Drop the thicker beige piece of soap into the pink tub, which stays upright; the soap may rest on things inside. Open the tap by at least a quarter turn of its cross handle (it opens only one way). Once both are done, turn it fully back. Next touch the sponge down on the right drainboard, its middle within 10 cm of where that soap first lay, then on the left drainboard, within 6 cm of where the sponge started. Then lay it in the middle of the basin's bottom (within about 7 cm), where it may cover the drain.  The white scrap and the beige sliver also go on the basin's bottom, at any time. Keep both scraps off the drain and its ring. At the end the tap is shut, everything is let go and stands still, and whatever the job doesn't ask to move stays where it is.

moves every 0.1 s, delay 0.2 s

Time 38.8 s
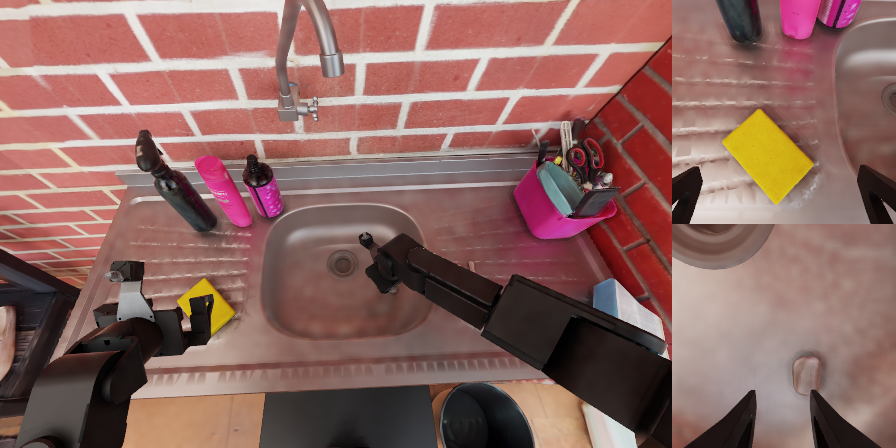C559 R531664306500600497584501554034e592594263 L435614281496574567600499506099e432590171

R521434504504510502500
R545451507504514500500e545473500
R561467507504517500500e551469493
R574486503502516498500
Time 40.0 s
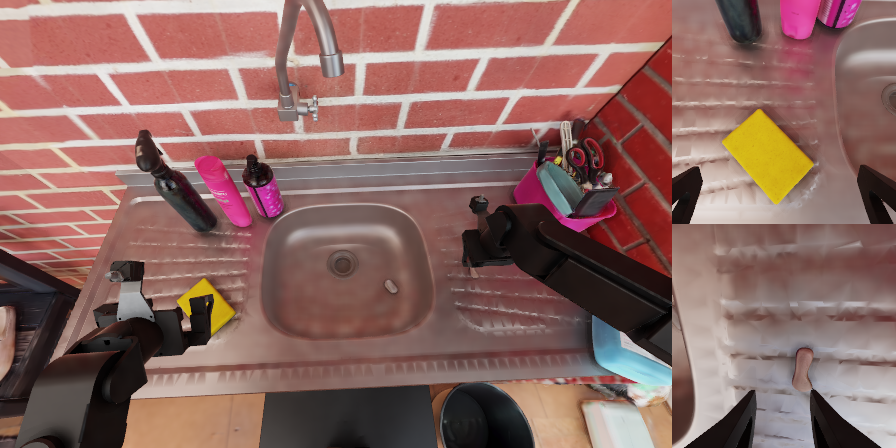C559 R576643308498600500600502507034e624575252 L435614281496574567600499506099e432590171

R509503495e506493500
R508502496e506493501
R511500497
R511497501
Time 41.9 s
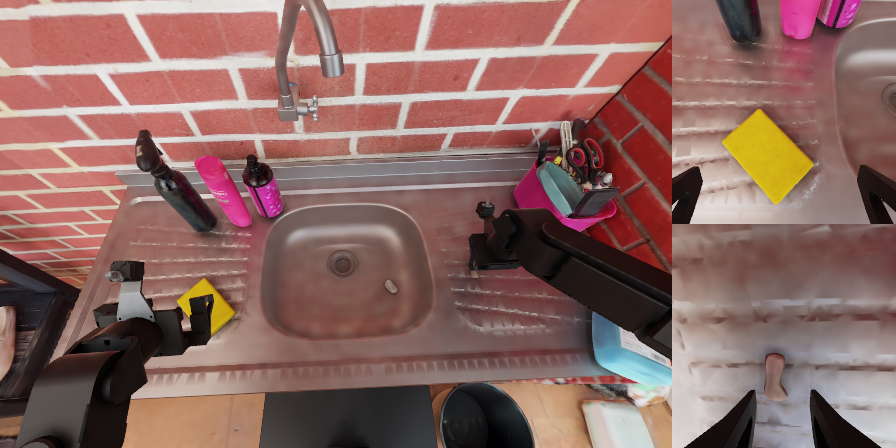C559 R581647308500600498600500505034e626573252 L435614281496574567600499506099e432590171

R496510499
R497509499
R495510496
R493511494
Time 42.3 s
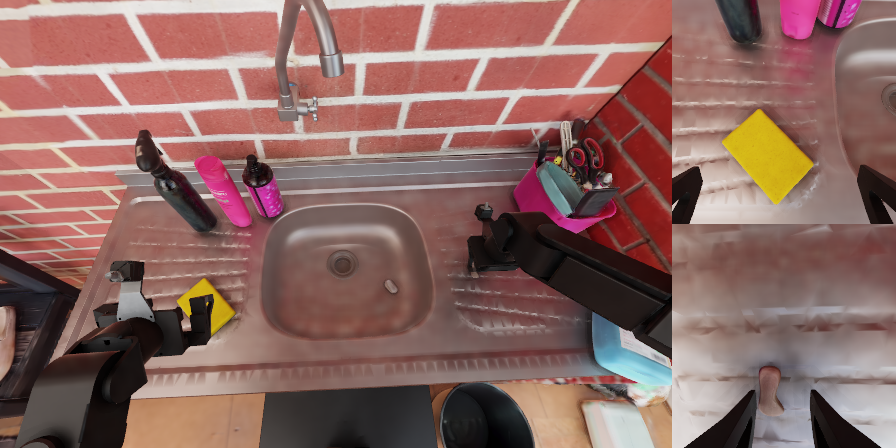C559 R582649308500600498600500504034e626573253 L435614281496574567600499506099e432590171

R492510493
R492509493
R492509493
R492509493
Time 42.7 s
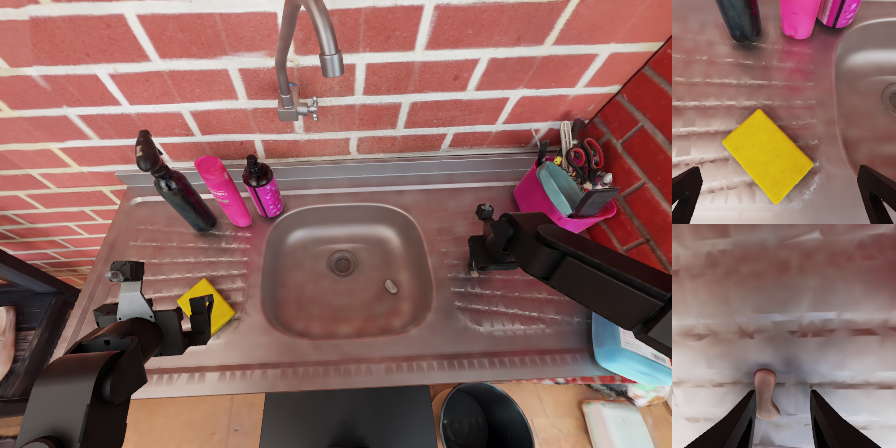C559 R582649309500600499600500504034e625573254 L435614281496574567600499506099e432590171

R492509493498499501473
R492509493499499501473
R497509493498500500486
R501510492e500499502
R502504494e501496504
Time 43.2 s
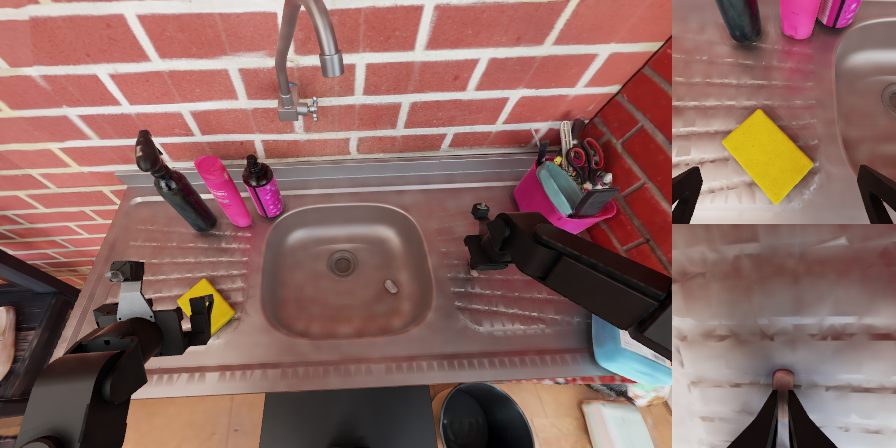C559 R579649309498600500600502506004e625573254 L435614281496574567600499506099e432590171

R504499496
R504488496
R502478497
R503478501
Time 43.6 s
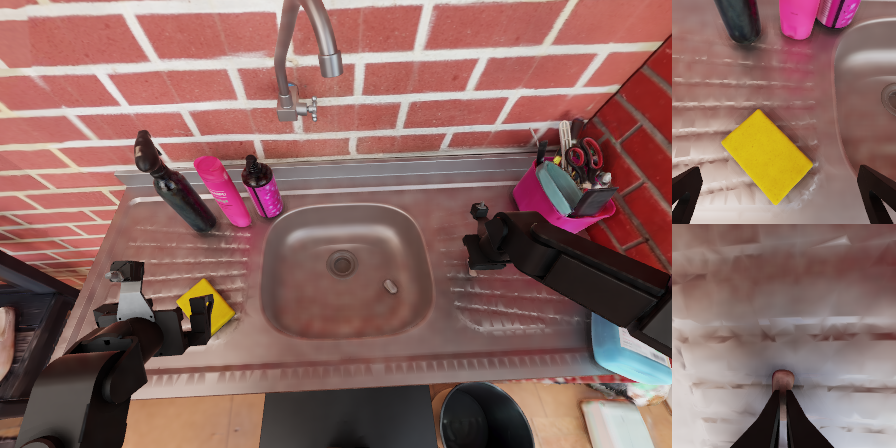C559 R579649308499600497600502504004e625572255 L435614281496574567600499506099e432590171

R502481505503499500500
R502488505
R503491504e505491503
R504493504e505492503
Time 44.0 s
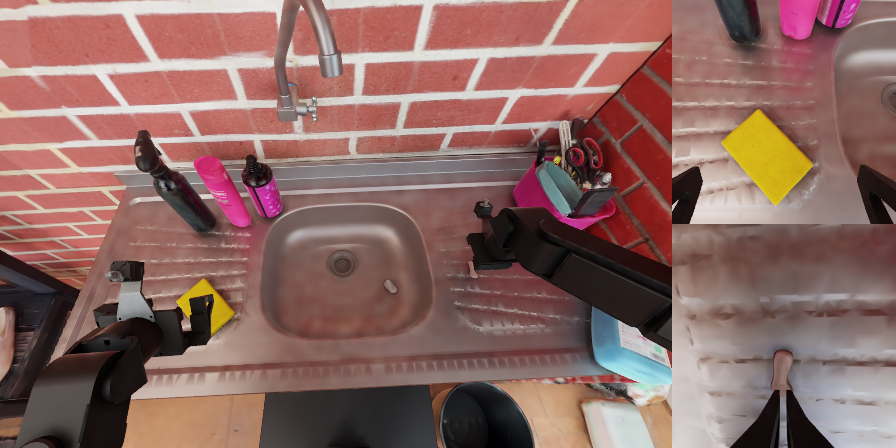C559 R578645307499600497600502505004e626570255 L435614281496574567600499506099e432590171

R504492504
R503493504
R503494503
R503495504
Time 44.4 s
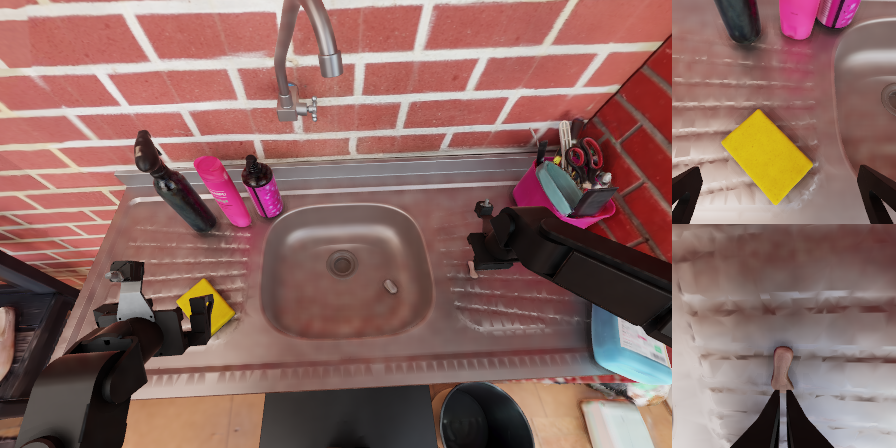C559 R579644307499600496600502505004e627569256 L435614281496574567600499506099e432590171

R502497502
R500498502
R501499501
R500501501501500500517
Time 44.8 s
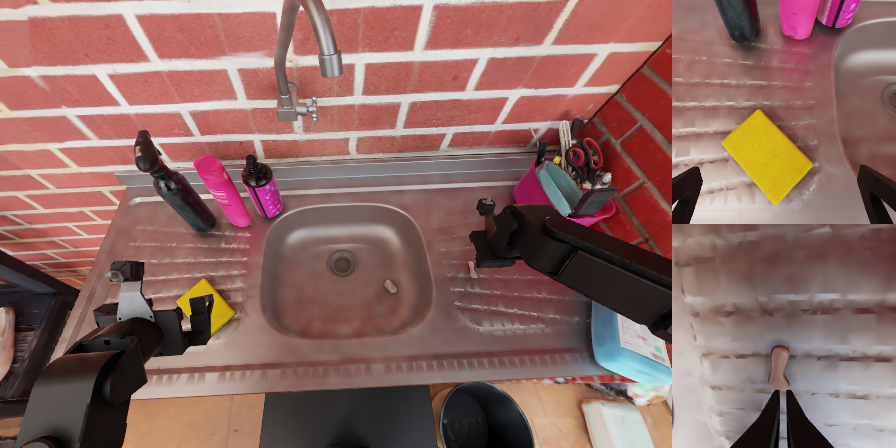C559 R579643308499600497600501505004e627569256 L435614281496574567600499506099e432590171

R501503500501500500517
R500504499501500500524
R501504498501501499516
R501504498500500499508
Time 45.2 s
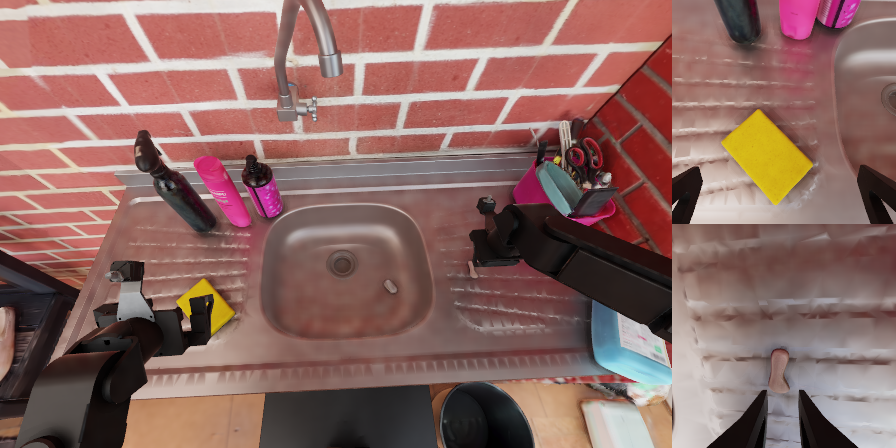C559 R579643309499600499600501505027e628568256 L435614281496574567600499506099e432590171

R500503497
R500503497
R500504497
R500504497
R500504497
R500503497
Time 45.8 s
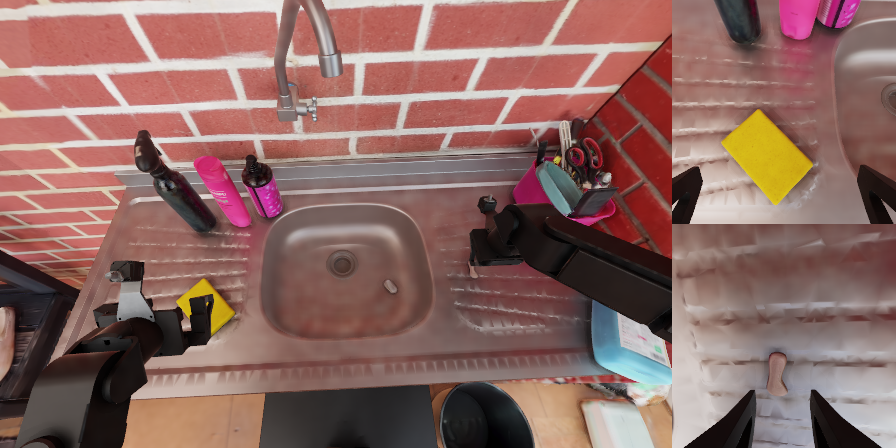C559 R580643309500600500600500504034e628568256 L435614281496574567600499506099e432590171

R500502499
hold
hold
hold
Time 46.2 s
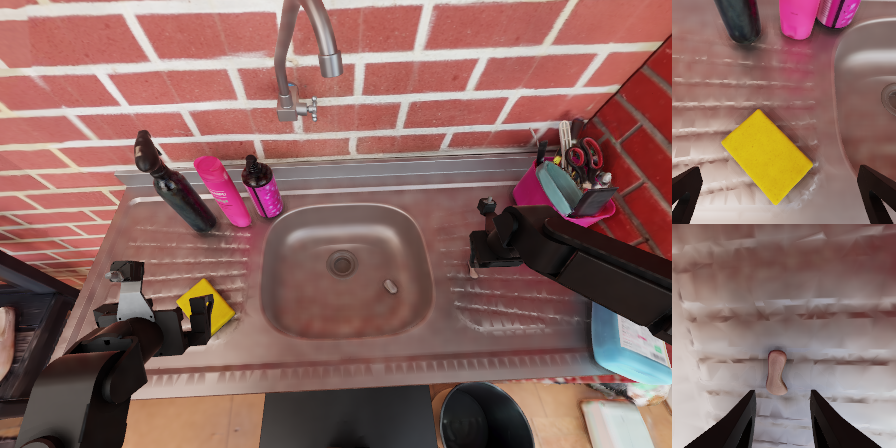C559 R580644308500600500600500505034e627569256 L435614281496574567600499506099e432590171

R496506499499501501500
R494511497498502501500
R496514497498502501500
R494516499
R495513500
R495510499
R494509499
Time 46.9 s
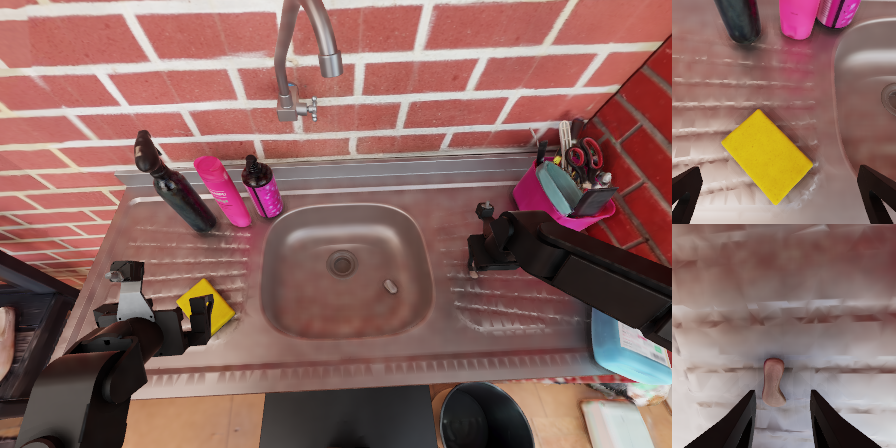C559 R580648308500600499600500503034e626570255 L435614281496574567600499506099e432590171

R494509499
R493510497
R493509495
R493507495
